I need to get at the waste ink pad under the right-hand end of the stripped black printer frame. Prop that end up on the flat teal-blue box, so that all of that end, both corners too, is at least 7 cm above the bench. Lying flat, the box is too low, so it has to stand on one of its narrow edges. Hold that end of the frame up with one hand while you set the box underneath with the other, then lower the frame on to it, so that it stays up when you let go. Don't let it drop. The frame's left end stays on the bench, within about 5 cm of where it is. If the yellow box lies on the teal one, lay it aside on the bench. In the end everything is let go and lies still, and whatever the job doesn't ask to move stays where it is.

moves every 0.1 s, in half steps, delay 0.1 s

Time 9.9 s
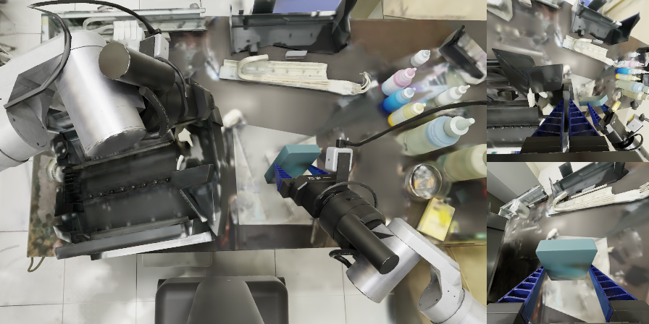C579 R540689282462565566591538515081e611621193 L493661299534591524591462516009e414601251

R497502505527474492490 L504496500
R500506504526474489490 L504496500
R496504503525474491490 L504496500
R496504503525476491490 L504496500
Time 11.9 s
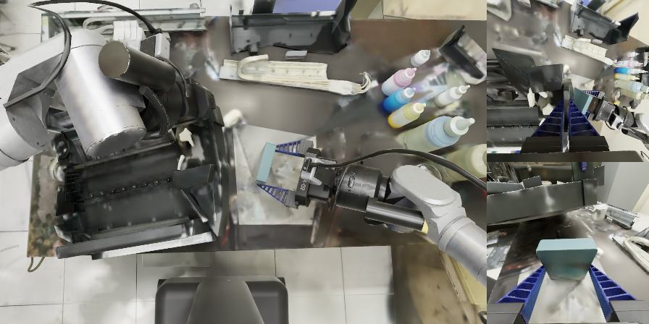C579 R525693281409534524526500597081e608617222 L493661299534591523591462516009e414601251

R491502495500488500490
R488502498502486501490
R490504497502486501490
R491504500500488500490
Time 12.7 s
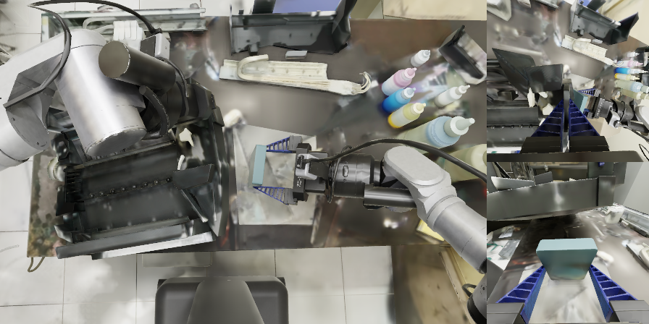C579 R521694279406534510511500599081e602619229 L493661299534591523591462516009e414601251

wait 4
R471502496500488500490
R441504491500476500490
R427500493502474501490
R435502495502476501490
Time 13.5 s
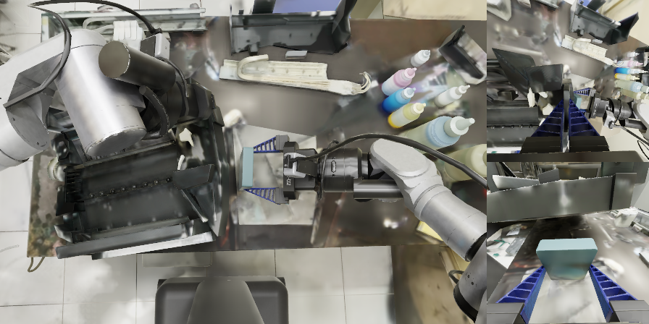C579 R514695278406534500500500600081e597620234 L493661299534591523591462516009e414601251

R442502494500478500490
R449502498500482500490
R461504497501486498490
R476504499501492498490
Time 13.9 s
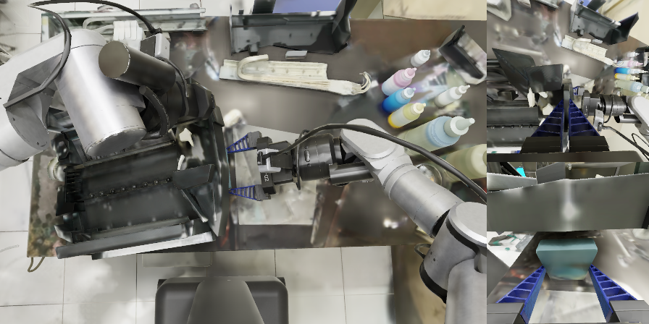C579 R502695277407534486485500599081e586622241 L493661299534591523591462516009e414601251

R491508500 L504510500
R500514500 L509518500498500504491
R500512500 L508516498
R500506500 L506514497497502505491
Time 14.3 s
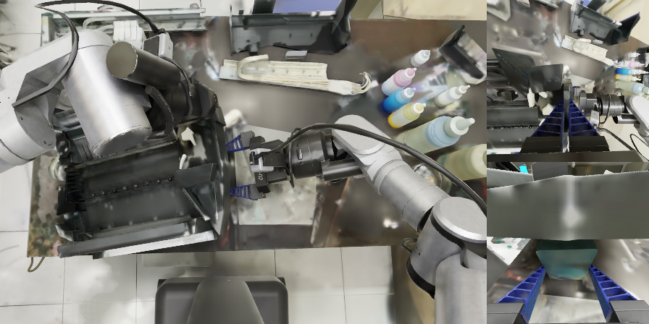C579 R500697277408535484483500599081e582623243 L494662300533591524591463516010e415601252

L505514498
L505514498500500504491
L504514500500500504491
L504512497
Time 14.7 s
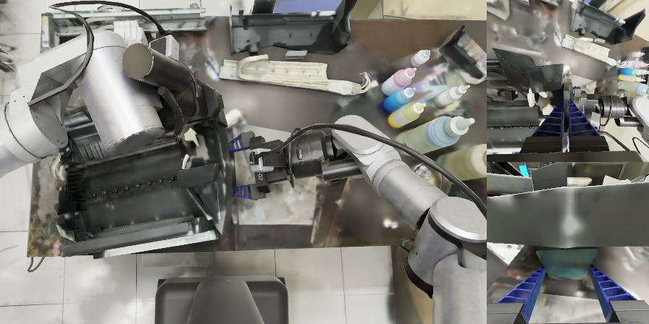C579 R500698277408535484483500598081e581623243 L496665300530592523592465517010e418602253

L504512497498500504491
L504512497
L505510496498502504491
L502508496
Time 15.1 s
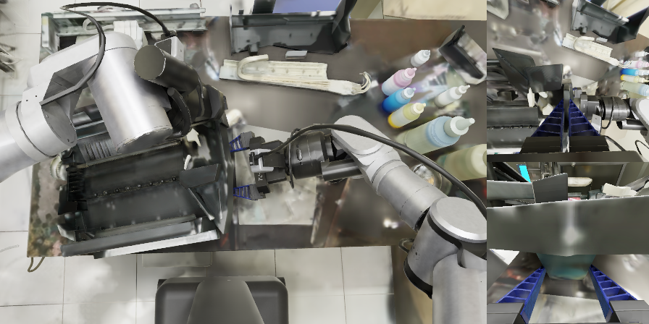C579 R500698277408535484483500598081e581623243 L497666301529593523593467517010e420602254

L500506496
L498506495
L498506495
L498506495
L497506496
L497504496
L497504496
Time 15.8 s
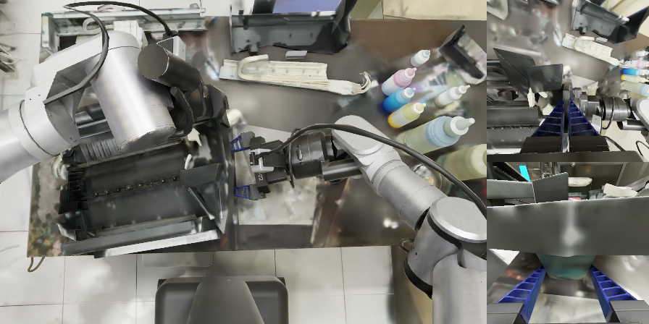C579 R500698277408535484483500599081e581623243 L497666301529593523593467516009e420602254

L497504496
L497504496
L497504496
L499502497
L499502497
L499502497
L499502497
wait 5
R500500500500498500524 L499502497500500500528
R500500500500498500524 L499502497500500500528
R502500501500500500517 L499498502500498500520
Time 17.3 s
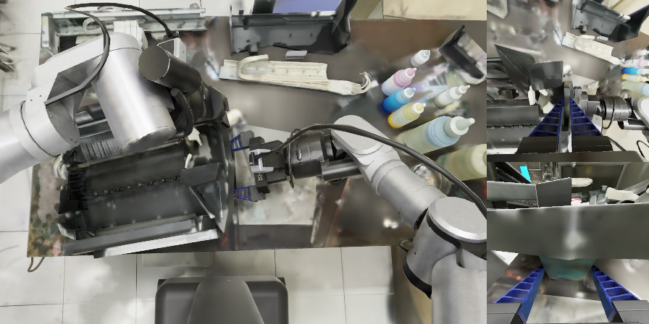C579 R500697276408534483482500598093e581623243 L497667300529593522593468516024e420602254

R507502504 L499494506
R535496507 L495478504
R562490510 L488464501
R546494511 L492472502
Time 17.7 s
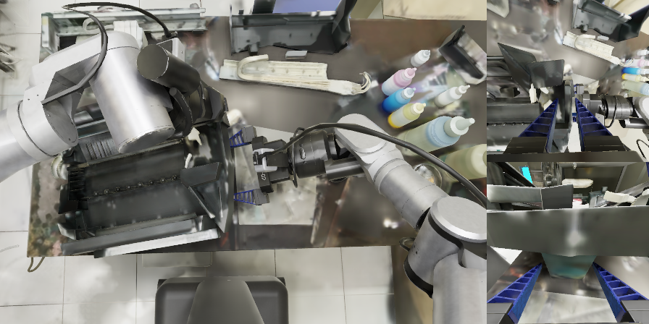C579 R504696277408534483482500598102e582623243 L496665300528593522593468517035e420601254

R536488508 L490466502
R540480505 L485456499
R546480511 L484450505
R524486506 L492470502
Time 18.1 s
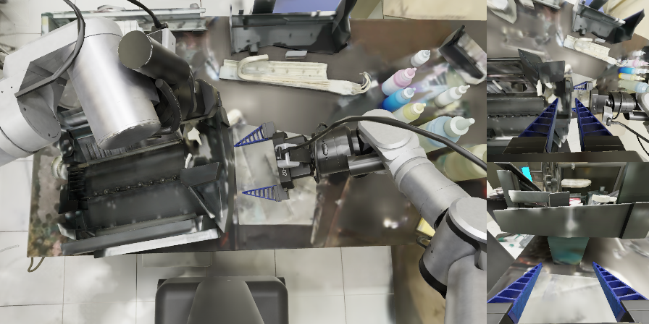C579 R513694279408534483482500598102e587620242 L493657299528593522593468517035e417598254

R522466505 L487458500
R528442506 L479436498
R520458506 L485450503
R500486500 L496484503e500502500
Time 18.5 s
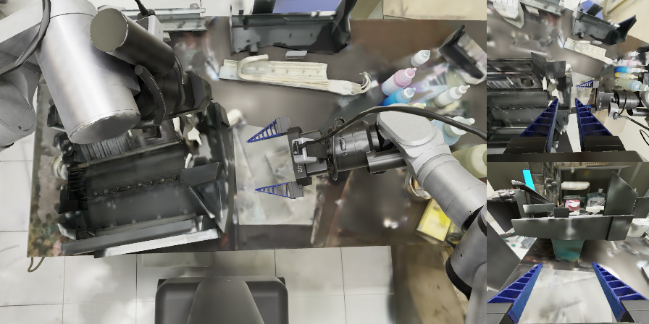C579 R519687280408535484483500598102e593615242 L490648299528593522593468517035e415594254

Le503510499
hold
hold
hold
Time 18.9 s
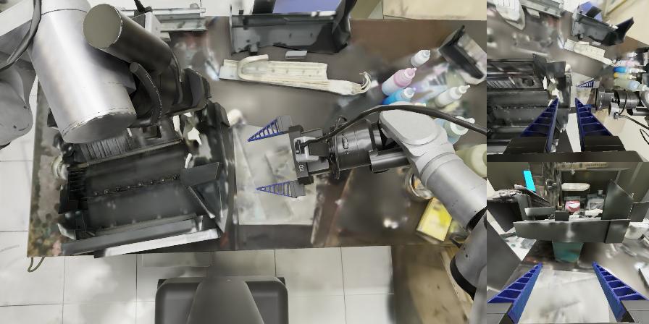C579 R519686280408534484482500598102e594615242 L490647299528593522593468517035e415594254

hold
hold
hold
hold
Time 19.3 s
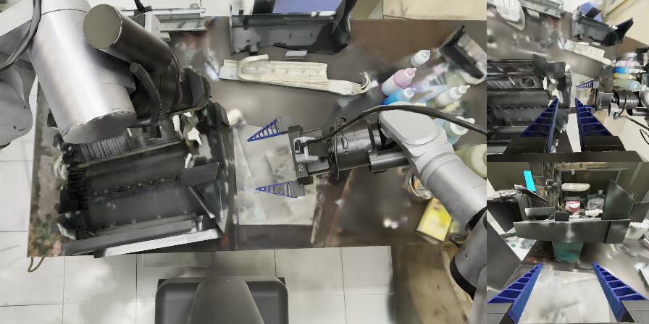C579 R518685280408534483482500598102e594615242 L490647299528593522593468517035e415594254

hold
hold
hold
hold
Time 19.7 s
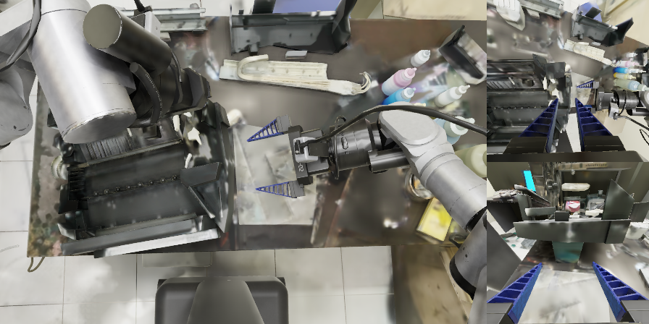C579 R518686280408534483482500598102e594615242 L490647299528593522593468517035e415594254

hold
hold
hold
hold
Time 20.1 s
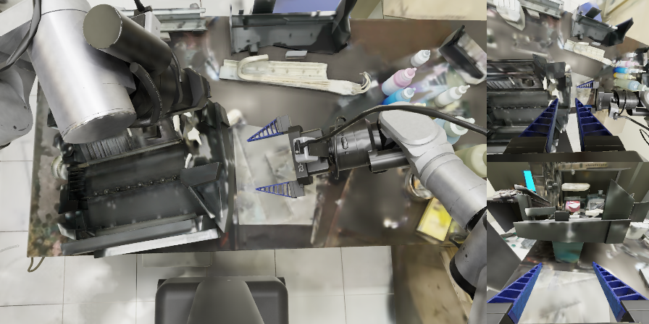C579 R518686280408534483482500598102e594615242 L490647299528593522593468517035e415594254

done
